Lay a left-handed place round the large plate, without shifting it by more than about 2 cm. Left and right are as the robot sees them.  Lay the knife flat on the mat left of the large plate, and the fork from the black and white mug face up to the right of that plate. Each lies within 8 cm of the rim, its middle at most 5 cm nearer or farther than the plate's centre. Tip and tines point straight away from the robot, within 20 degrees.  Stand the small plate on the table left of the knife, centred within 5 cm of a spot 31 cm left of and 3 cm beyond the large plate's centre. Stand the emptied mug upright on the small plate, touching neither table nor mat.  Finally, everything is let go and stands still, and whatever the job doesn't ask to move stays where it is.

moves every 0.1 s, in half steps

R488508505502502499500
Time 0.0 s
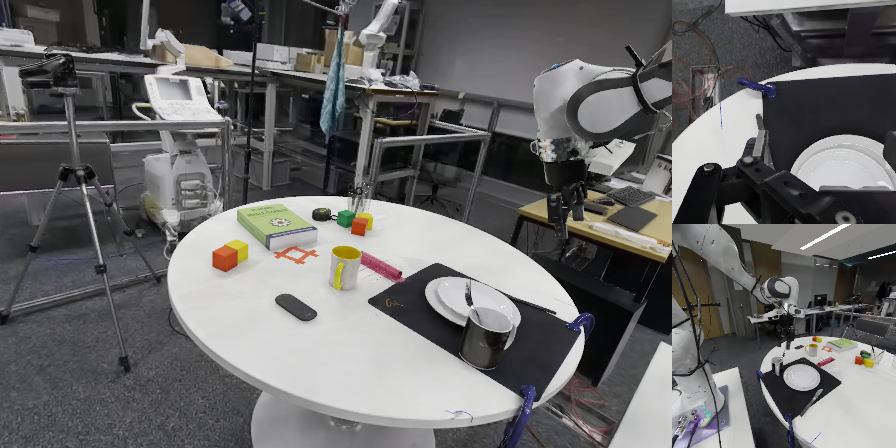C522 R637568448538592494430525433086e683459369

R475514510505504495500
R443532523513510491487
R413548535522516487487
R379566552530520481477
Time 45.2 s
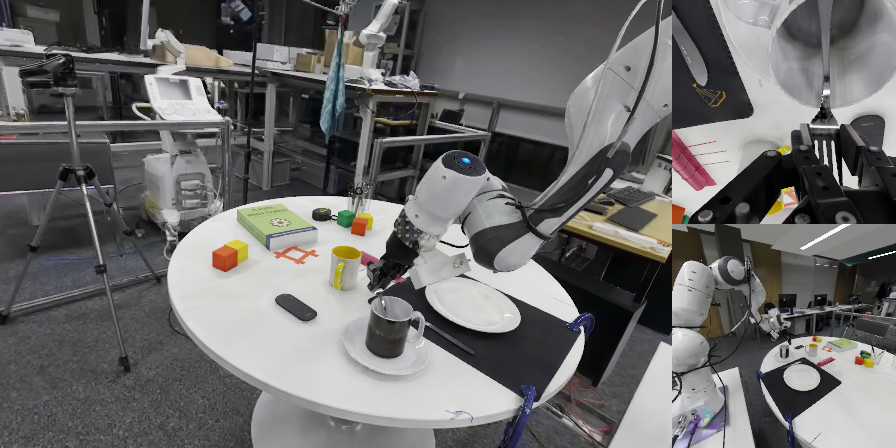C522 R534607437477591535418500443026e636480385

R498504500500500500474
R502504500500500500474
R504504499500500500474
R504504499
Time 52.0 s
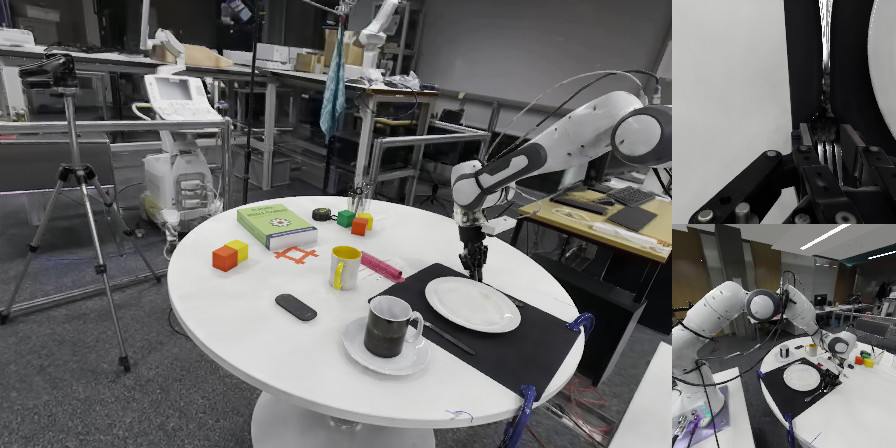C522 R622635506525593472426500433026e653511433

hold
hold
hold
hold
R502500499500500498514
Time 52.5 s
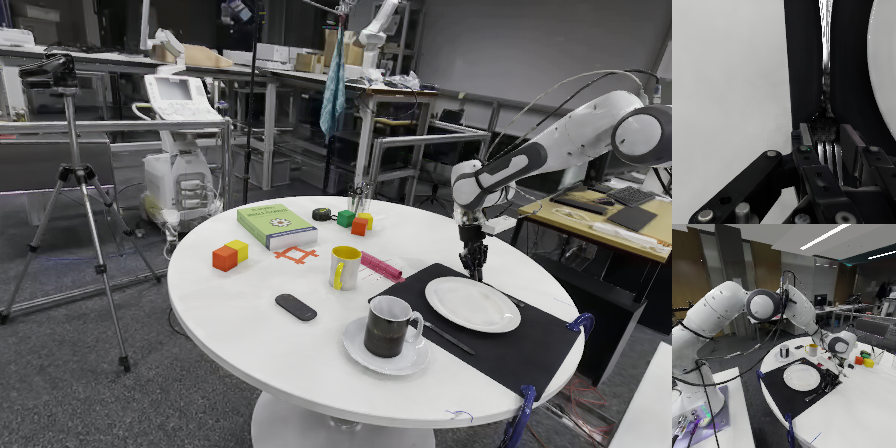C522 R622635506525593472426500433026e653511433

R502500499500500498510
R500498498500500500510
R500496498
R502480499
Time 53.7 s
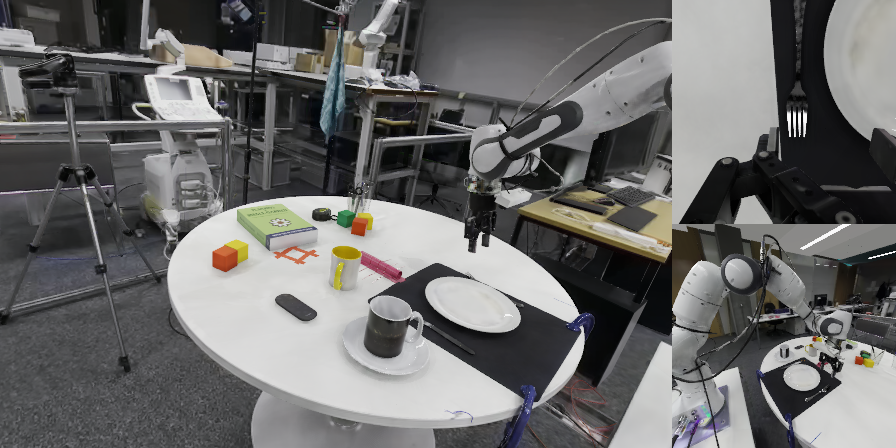C522 R616609505511599488426500433072e659488421

R496444468527500525515
R500462475520500519512
R500476485516498517506
R500488494512498511500
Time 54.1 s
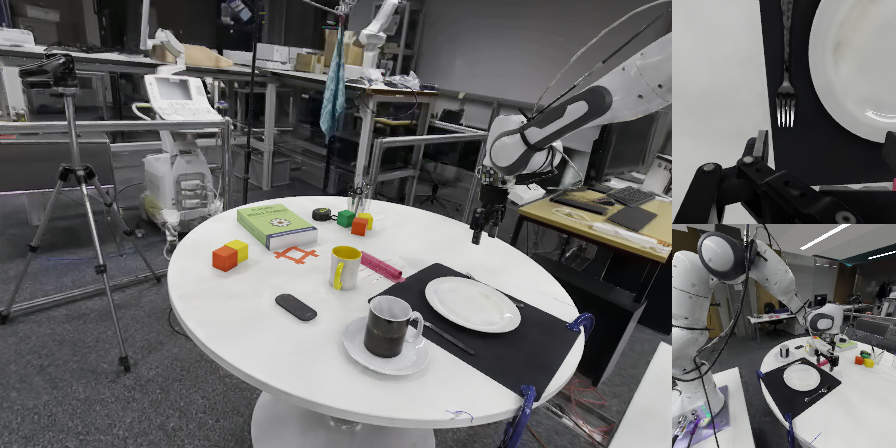C522 R616603501504600496425500434085e663479413

R498496501508498508500
R497500505507498506500
R496502509507498506500
R495502511505498505500
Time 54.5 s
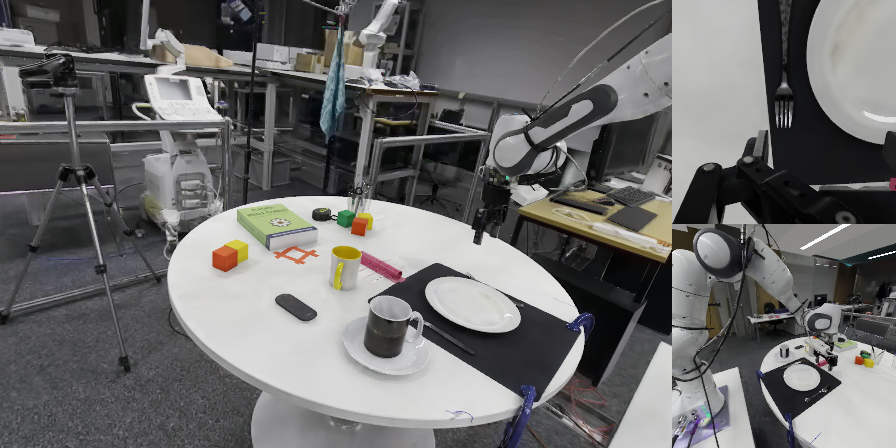C522 R616602500503600498425501433085e664477412

R495502511505498505500
R498500510505498505500
R499500506
hold
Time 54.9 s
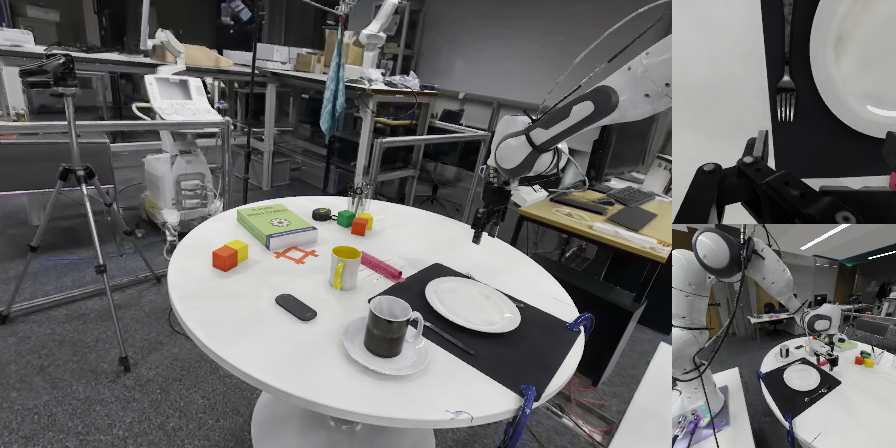C522 R616603502501600500426500433085e664477412

hold
hold
hold
hold
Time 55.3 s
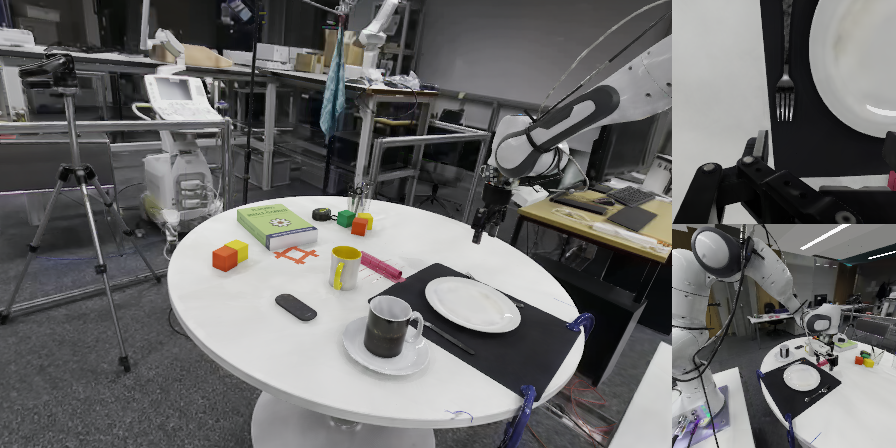C522 R616602501500600500426500433085e665477412

hold
hold
hold
hold
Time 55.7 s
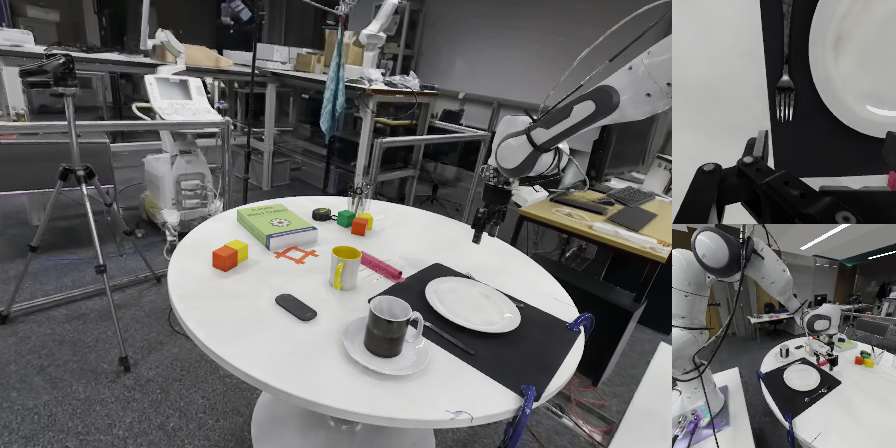C522 R616602501500600500426500433085e665477412

hold
hold
hold
hold
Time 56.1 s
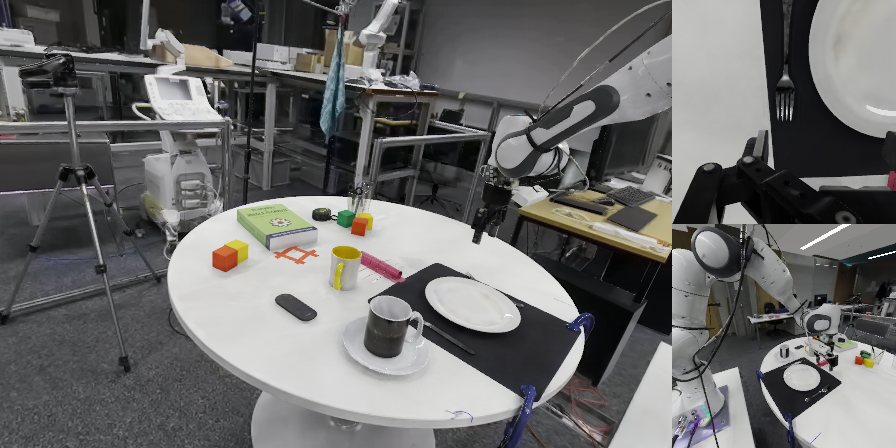C522 R616602501500600500426500433085e665477412

hold
hold
hold
hold
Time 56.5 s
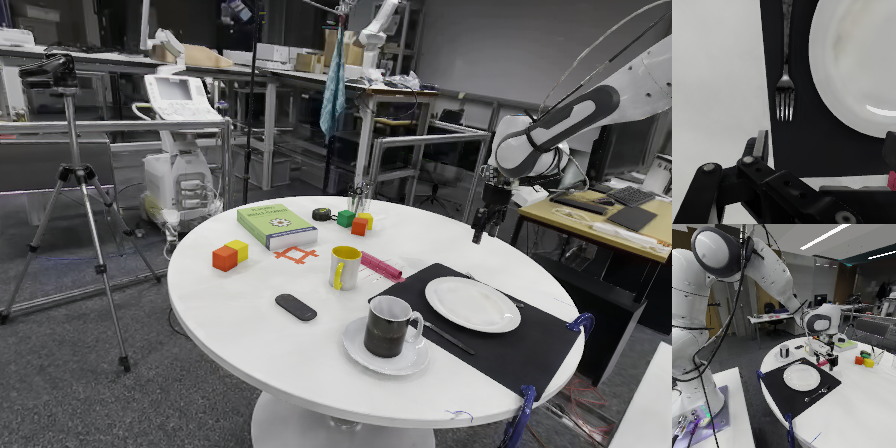C522 R616602501500600500426500433085e665477412

done
